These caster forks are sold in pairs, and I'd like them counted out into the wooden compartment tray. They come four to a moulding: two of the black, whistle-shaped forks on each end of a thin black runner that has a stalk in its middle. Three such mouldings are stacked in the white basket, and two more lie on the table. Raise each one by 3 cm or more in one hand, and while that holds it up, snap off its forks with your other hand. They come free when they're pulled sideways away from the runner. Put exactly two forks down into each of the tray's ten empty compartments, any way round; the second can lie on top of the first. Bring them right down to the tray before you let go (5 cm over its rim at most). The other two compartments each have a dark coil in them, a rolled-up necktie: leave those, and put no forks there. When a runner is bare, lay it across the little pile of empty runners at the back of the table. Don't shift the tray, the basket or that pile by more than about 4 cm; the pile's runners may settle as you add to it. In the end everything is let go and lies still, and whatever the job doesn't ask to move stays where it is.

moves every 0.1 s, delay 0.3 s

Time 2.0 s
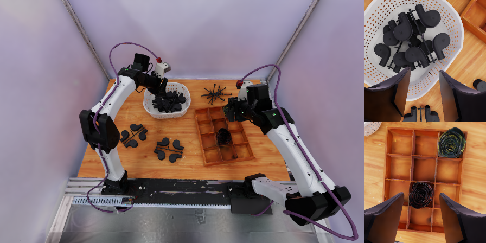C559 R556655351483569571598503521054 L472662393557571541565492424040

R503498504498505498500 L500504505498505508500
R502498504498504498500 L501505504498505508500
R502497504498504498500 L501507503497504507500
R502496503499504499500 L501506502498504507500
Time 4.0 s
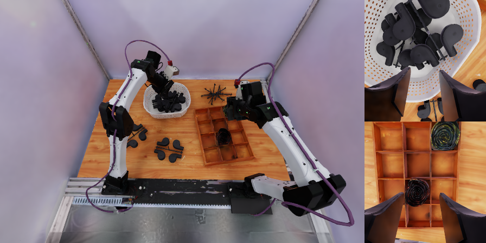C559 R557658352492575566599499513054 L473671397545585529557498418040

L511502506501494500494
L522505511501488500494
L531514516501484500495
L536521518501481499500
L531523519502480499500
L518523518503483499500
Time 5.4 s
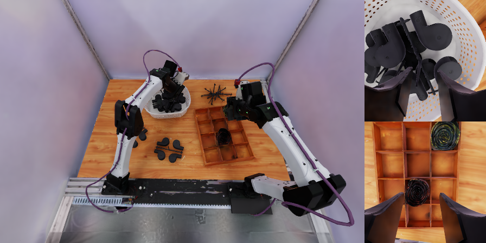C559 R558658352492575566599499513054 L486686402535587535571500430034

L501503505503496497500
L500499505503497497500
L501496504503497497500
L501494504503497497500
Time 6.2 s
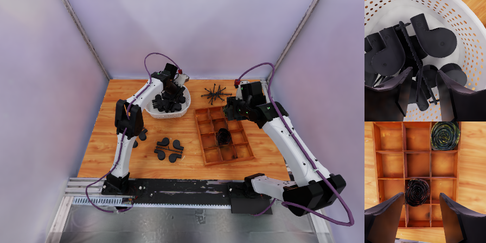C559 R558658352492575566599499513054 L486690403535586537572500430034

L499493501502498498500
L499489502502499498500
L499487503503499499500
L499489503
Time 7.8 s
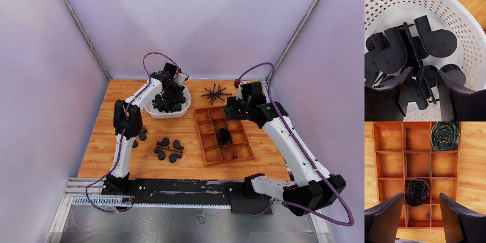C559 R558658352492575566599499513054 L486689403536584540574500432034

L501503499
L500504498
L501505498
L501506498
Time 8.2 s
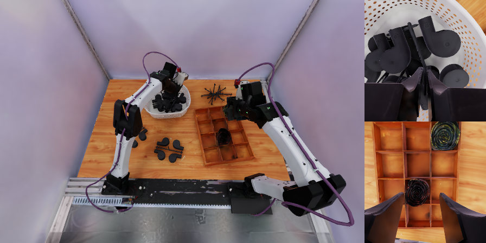C559 R558658352492575566599499513054 L486688404536584541574501433004

L501506498
R497501501501497502500 L501491499
R493502503502494505500 L501475499
R492502504502493505500 L501469499
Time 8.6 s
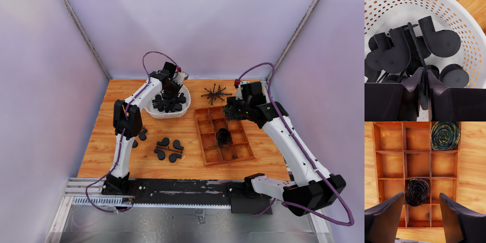C559 R557658352492575566599499513054 L486688404536584540574501433004

R491503506504492506500 L501461496498499496497
R491505506504491507500 L501461490495498493497
R493507505504491506500 L501470488492498492497
R490505506505489508500 L503477486489496486497
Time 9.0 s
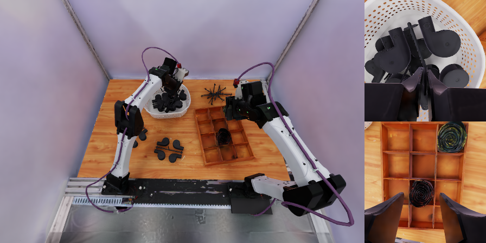C559 R555657352486574566598503518054 L487680405537583542574501433004

R487503507507487510500 L505484482486495482497
R485503509508485511500 L508489480483494477497
R483502509509484512500 L510484481484493474497
R481501510509483513500 L513477482486493471497
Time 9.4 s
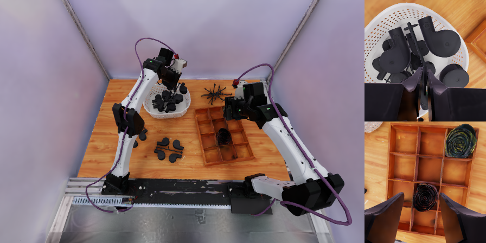C559 R553660354476572566596509525054 L487669405543580541575493434004

R480501510509482513500 L516462486491492469497
R480502510509482513500 L519452488495492467497
R480504510509482513500 L520449490496492466497
R480507510508482513500 L520453491496493466497
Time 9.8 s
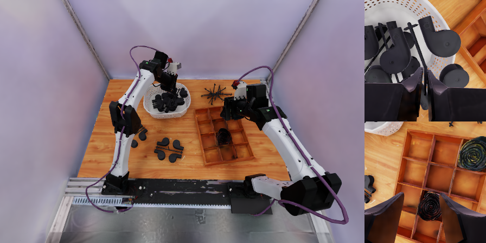C559 R549661356461565565591519536054 L487673400554579529577467445004

R481508509508481513500 L519458492496493466497
R481507509508481513500 L518462492495493466497
R481506508508481513500 L518464491495493466497
R480505508508482513500 L518461492496493466497
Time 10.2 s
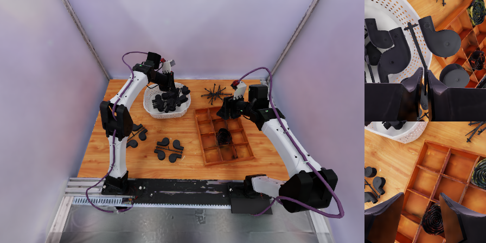C559 R544661359444554563582527550054 L489667397570566529571444458004

R481505507508482513500 L517459492497493466497
R482505506509482514500 L516458492498494466497
R483505505509482514500 L515459492498494466497
R483505505509482514500 L513460491499494466497
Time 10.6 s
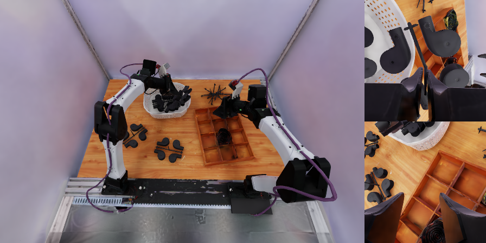C559 R539663362429543556570533563054 L492668394581550530558423473004

R483504504508482514500 L512461490499493466497
R483504504508482514500 L511461489499493466497
R484504502507483514500 L511459489499493466497
R485504501506483514500 L511459488500494466497
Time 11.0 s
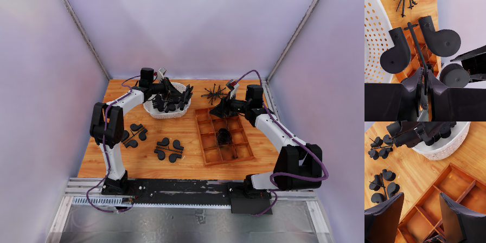C559 R534664366417530547556536575054 L495667392588532535538408488004

R485504501506483514500 L511462487500493467497
R486503500506483514500 L511470487499493469497
R488503499505485512500 L510480488498493472497
R489501496505486511500 L508486490497493476497
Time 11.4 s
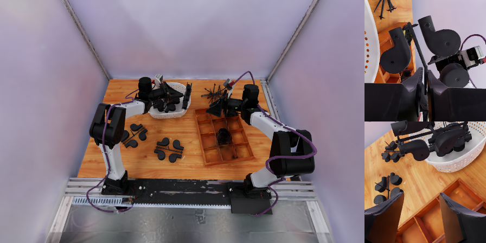C559 R529666369408517536539537584054 L497665391590511542513401498004

R490500495504487509500 L505487492497493478497
R490500495504488508500 L503485492498493479497
R491502496503489508500 L503485491498493479497
R492500496503491507500 L502489491498494482497
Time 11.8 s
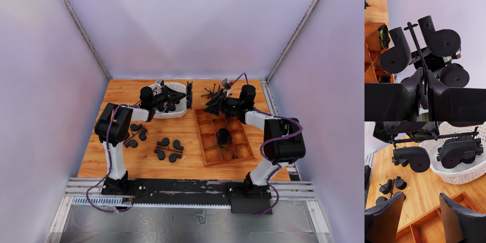C559 R526667371403504525525536590054 L500663388588494547491401504004

R494498496503493505500 L500490492500495486497
R496493496503496503500 L498489493501496490497
R497491497503497501500 L497489494503496493497
R497495498 L498491493502497495497
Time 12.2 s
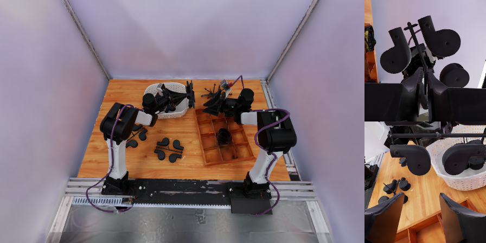C559 R524669372401497516514537592054 L502662387584484551477403509004

R498498498 L499493493502498496497
R498500498 L500494494502498497497
L500491495503499497497
L500492497503499498497
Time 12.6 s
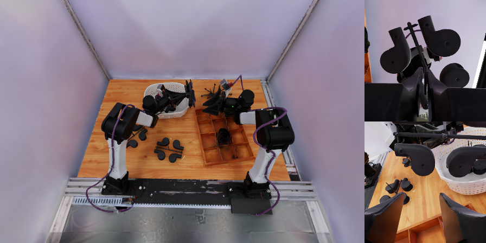C559 R523667371401495513510534594054 L501661387582481554472404508004

L499494498
L499496500
L500497499
L500498500
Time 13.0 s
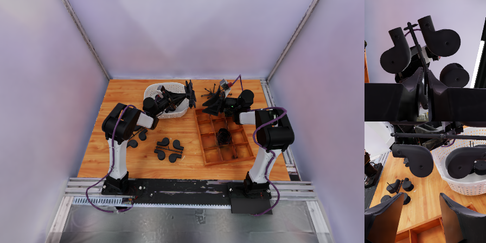C559 R523667371401495512510534594054 L501660386581478554470405507004

hold
L500498500
hold
L500498500
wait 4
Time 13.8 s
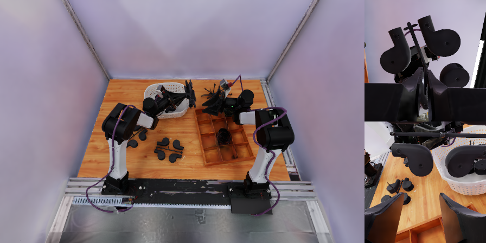C559 R523667371401495512510534593054 L501660386581477554469405506004

hold
hold
hold
hold
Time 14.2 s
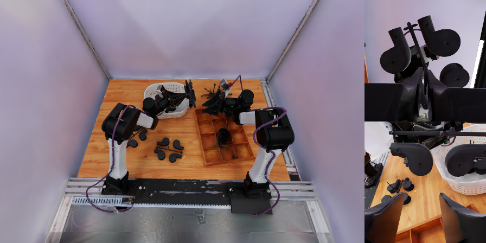C559 R523668370401495512510535593054 L501660386581477554469405506004

hold
hold
hold
hold
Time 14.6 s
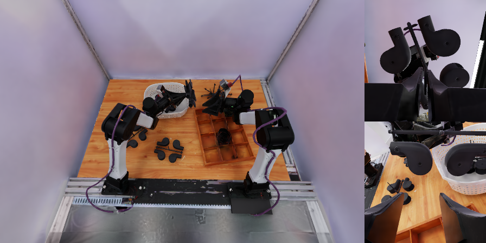C559 R523668370401495512510535593054 L501660386581477554469405506004

hold
R488498500499501501500
R479497500498501501500
R477497501497502501500
R479495504498502501500
R485491508499504501500
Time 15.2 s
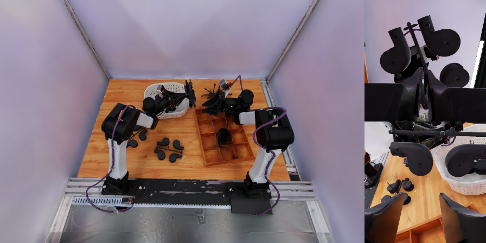C559 R522668370401495512509535593054 L501660386581478555469405506004

R488488510500504501500
R489486510501503501500
R489484510503502501500
R491484509503502500500
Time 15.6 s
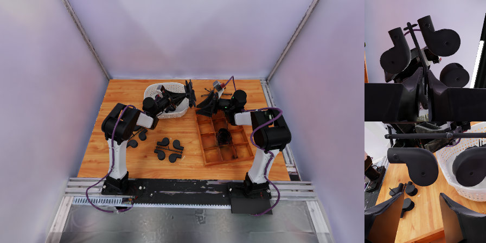C559 R515669369401495512509539591054 L501660386581478555469405506004

R491485509503502500500
R492486508503502501500
R492485507503502501500
R495486507504502501500
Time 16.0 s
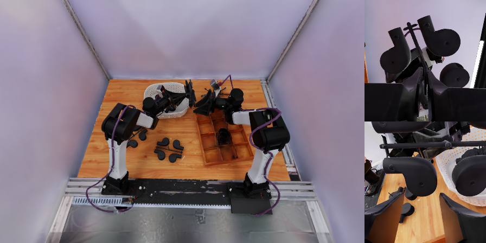C559 R511668370401496513510541591054 L501660386581478555469405506004

R497486506504501501500
R499486506504501501500
R500486506504501501500
R500487505504501501500
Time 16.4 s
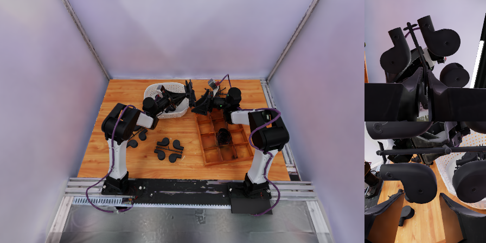C559 R509667371401496513510541590054 L501660386581478555469405506004

R500487505504501501500
R500488504504501501500
R500491503503501501500
R501495501
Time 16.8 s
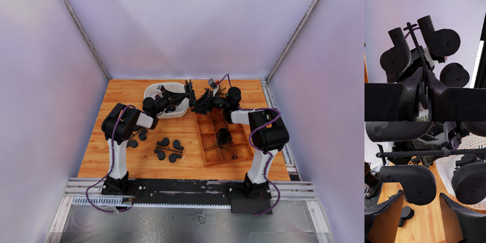C559 R509667372401496513511541591054 L501660386581478555469405506004

hold
hold
hold
R501500500500500500460
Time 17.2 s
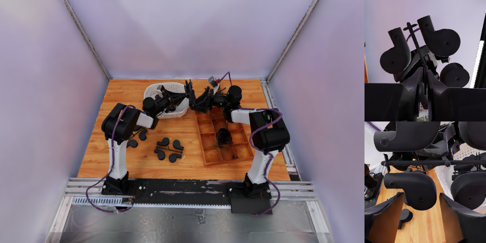C559 R509664372401495514511538592054 L501660386581478555469405506004

R500500500500500500460
R500500500500500500460
R500500500500500500461
R500500500500500500460
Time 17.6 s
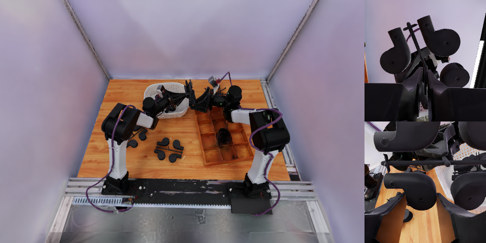C559 R509664372401495514511538592042 L501660386581478555469405506004

R500500500500500500461
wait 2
R502504497
R503507494
R504510492
R504512490
R503514488
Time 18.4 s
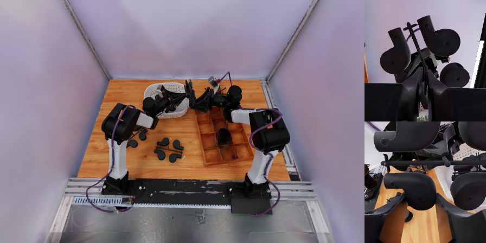C559 R509664372401495514511538592040 L501660386581478554469405506004

R503516488498498499490
R504517487497498499490
R504518487497497499490 L499500502
R504517488496497499490 L498500503
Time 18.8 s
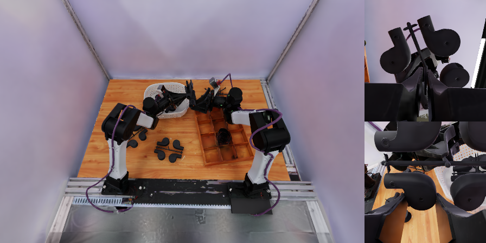C559 R509664372401493515512536593040 L502660385582478553470405506004

R503516490495497498490 L498499503
R502517490495497498490 L497500504
R502516491495497498490 L497500504
R502516491495497498490 L497499504
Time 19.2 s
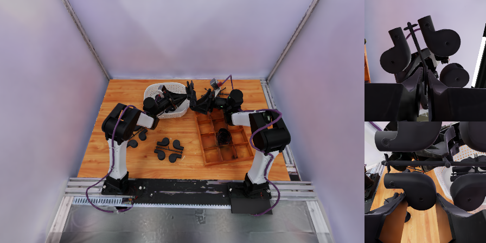C559 R510665371402492516513534593040 L502660384583478552471405506004

R502516491495497498490 L497500504
R501514491495496498490 L497499504
R501512492496496498490 L496499504
R500511493496496498490 L495498504
